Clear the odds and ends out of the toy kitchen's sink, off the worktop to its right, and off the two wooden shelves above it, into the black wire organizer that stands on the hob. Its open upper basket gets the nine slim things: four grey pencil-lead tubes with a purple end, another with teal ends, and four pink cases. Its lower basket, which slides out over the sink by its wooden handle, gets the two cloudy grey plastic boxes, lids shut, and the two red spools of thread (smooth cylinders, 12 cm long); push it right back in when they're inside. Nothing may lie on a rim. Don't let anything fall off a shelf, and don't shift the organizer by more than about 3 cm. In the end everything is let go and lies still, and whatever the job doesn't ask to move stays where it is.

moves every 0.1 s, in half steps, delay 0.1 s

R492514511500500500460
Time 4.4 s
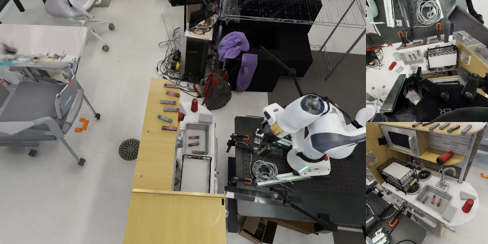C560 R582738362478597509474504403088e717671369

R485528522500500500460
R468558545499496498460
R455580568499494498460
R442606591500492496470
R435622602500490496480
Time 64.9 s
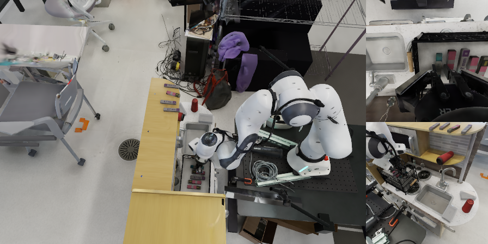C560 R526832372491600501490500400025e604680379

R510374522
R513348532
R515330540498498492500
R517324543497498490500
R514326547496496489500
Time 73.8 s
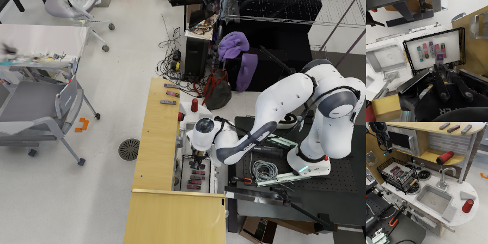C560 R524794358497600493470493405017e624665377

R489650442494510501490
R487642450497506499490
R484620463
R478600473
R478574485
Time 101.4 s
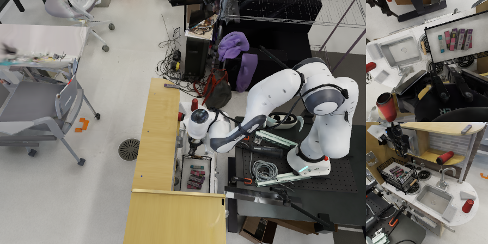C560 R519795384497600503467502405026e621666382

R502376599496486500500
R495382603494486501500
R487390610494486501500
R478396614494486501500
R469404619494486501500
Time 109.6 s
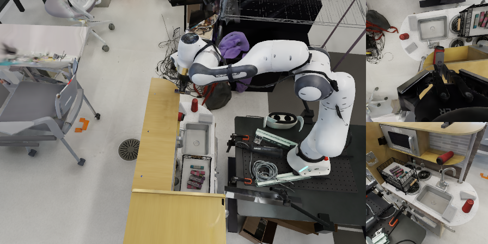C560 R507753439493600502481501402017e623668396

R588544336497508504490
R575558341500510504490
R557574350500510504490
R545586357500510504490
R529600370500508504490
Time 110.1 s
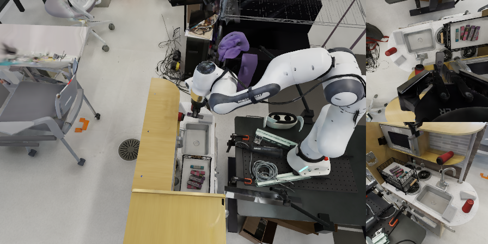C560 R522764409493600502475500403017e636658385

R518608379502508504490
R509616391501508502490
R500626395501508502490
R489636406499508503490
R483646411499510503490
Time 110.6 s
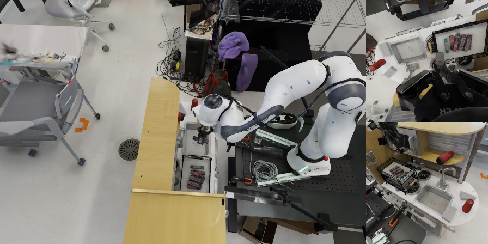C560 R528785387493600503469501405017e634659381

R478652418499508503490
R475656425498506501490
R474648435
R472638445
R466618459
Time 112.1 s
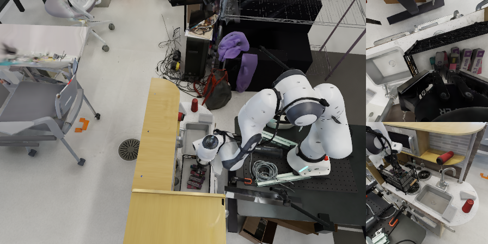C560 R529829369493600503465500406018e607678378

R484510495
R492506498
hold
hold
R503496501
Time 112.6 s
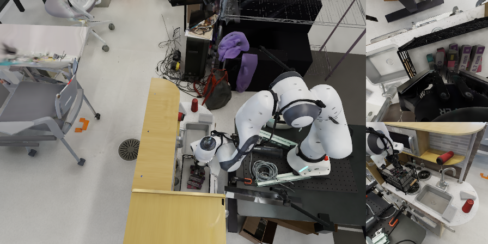C560 R526831368492600503465500406018e605680378

R503496501
R503496501
R503496501
R503496501
R503496501
R503496501
R503496501
R503496501500500500514
R504494500500500500511
R504484500500500500511
R507474501
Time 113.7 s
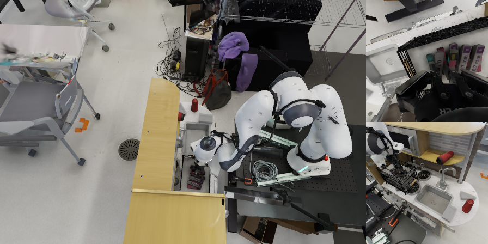C560 R525831368492600503465500406027e605680378

R511448508
R515424515
R522410540486494499500
R527404563472488499500
R532424592457482501500
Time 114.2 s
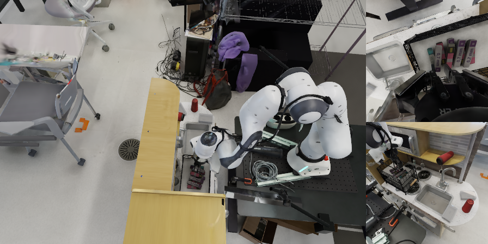C560 R524821370490600501465497406029e610675381

R534446616451476502500
R533482619446474505500
R528508610444472506500
R515542583440472507500
R498570558437472509500
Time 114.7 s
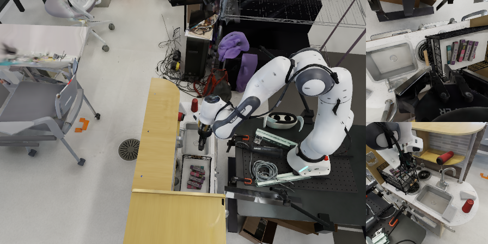C560 R532813394492596472476471407029e621672404

R474594523436474512500
R456610499436478512500
R447606479451486511500
R444596469466492509500
R451572465480496509500
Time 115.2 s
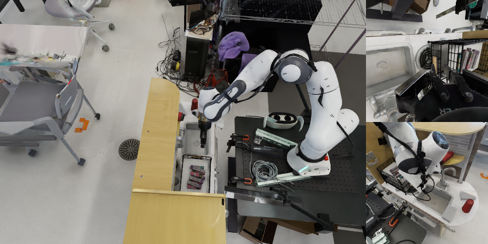C560 R533830401496583445489444418029e619690427

R460548469488496507500
R469526481492498507500
R473512492497498506500
R478506498497498506500
R482504501498498505500
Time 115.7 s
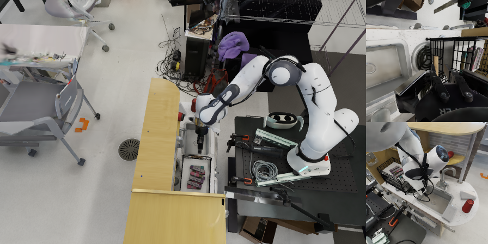C560 R530837396496579439490439421029e615700430

R484506500498498505500
R486506499498498505500
R487506498
R489506497
R492504498
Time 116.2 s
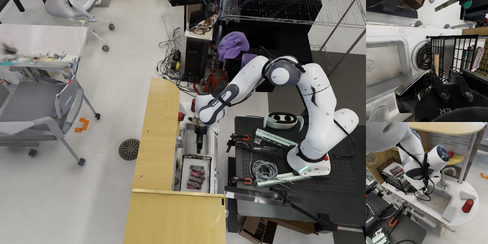C560 R529838396495579439492439421029e615701430

R496502500
hold
hold
hold
hold
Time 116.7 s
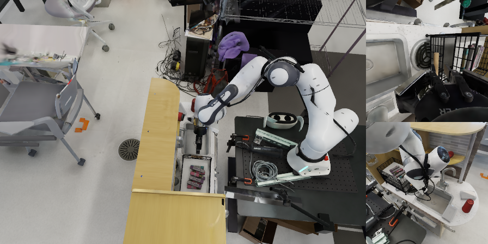C560 R528838396494579438492438422029e614702431

hold
R501516493
R496530484
R495546471
R493558463
R493548470
R493536483502502499500
R495522507506502499500
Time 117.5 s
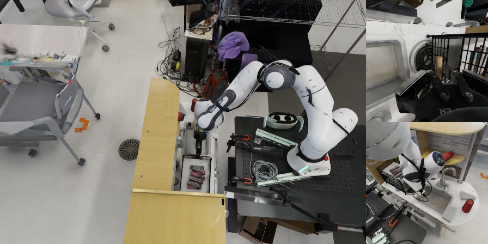C560 R528845391495579439492439421029e611706430

R496514527509502500500
R502508563524500498500
R507504592537500496500
R511504621552500495500
R516502635560500493500
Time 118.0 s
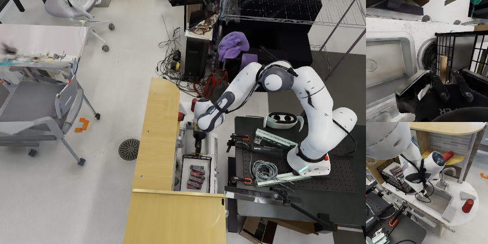C560 R527848399494584447492446416029e609705427

R521500634561502492500
R525496630560502490500
R528496626550502491500
R530494625537502493500
R531496624522504495500
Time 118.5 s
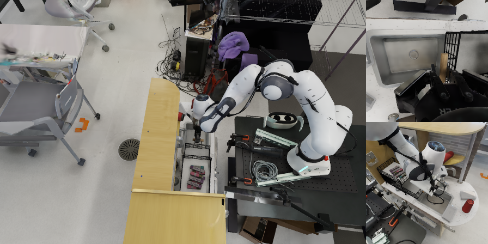C560 R528849423497598478492478403029e604699417

R531498629511504496500
R529500621507504496500
R526502606
R523506581
R521510559497498495500
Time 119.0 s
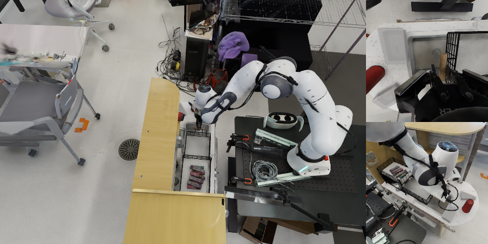C560 R530847444496599487490487401029e606698418

R516514534497498495500
R514514517497496495500
R513514507497496495500
R514514504497498495500
R513514502497498495500
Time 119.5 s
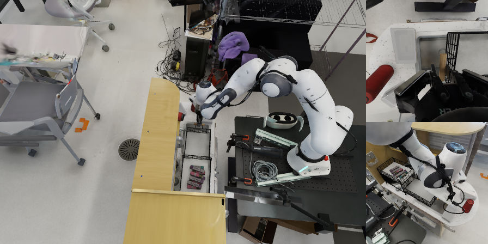C560 R531847450496599487490487401029e607699421

R513514502497498495500
R513514502497500495500
R510510501
R506506499
hold
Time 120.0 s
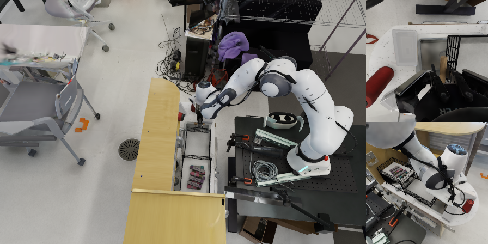C560 R533848450499599487491487401029e607700422

hold
R498496496
R498496496
R498496496
R498496496
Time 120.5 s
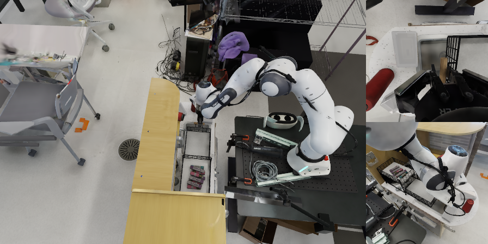C560 R533849450499599486490486401029e607701423

R498496496
R498496496
hold
hold
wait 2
R502484499500500500514
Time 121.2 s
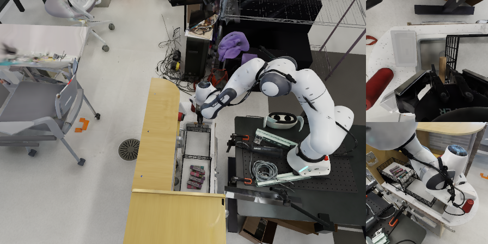C560 R533849450499599486490486401029e607701423

R502470499500500500514
R502454499500500500511
R504442498
R520440512
R539444526502500499500
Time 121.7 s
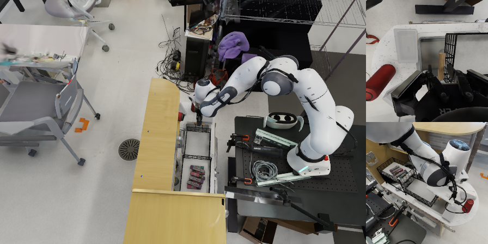C560 R531844451499599487490487401043e609698422

R563464552504500500500
R580484575508498498500
R585514581511496499500
R581536581513494500500
R560550563512494500500
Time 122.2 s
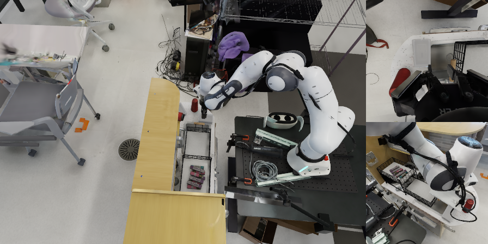C560 R541839462500599490488490401043e613694424

R542560548508494502500
R520558528506494503500
R507554517505494504500
R498540513505494504500
R494526515505494504500
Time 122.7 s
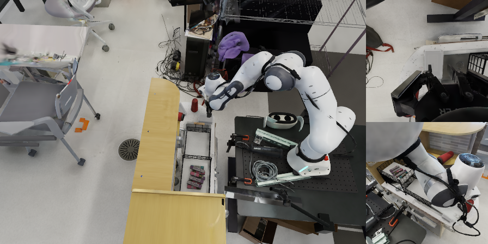C560 R548847468502600492488493401043e613697427

R492516515505494504500
R492510515505494504500
R494510515505494504500
R498510513505494504500
R499510507
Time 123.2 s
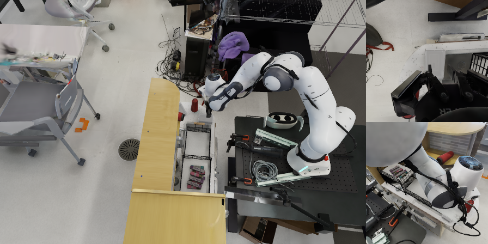C560 R548849469500600494489494401043e613699427

R499508503
hold
hold
R497496499
hold
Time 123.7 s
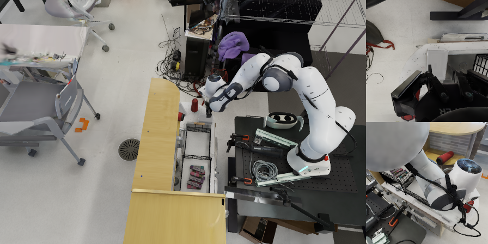C560 R548850470500600495491495401043e612700428

hold
hold
R504498498
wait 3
R501506497497504499537
R499514498497506499537
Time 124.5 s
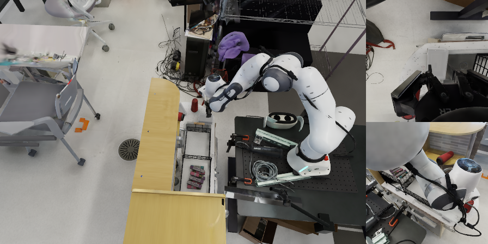C560 R547850470499600495491495400044e612700427

R496526500497508499534
R494536501500508500525
R491560500500508500516
R490580499500508500507
R488580500500506500500
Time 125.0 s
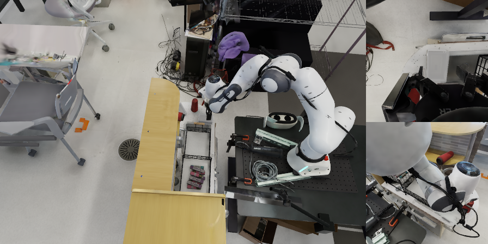C560 R548854470500600495490495401080e611703428

R487574500501506502500
R487550505501506502500
R487530505501506502500
R488514507
R489506506
